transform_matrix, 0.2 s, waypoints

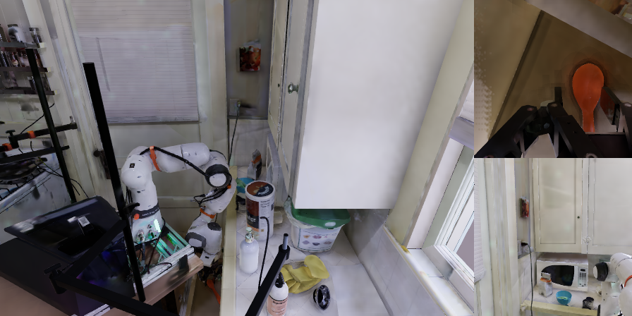R 174 -208 -332, -18 -5 -98, 94 -31 -16, 46. Camera -361 -999 892, 60 65 -46, 73 -68 0
matrix: 0.296 0.937 -0.185 0.174 0.949 -0.310 -0.051 -0.208 -0.105 -0.160 -0.981 -0.332; gripper: 0.046

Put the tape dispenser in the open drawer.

matrix: 0.297 0.937 -0.183 0.175 0.949 -0.311 -0.049 -0.207 -0.102 -0.159 -0.982 -0.329
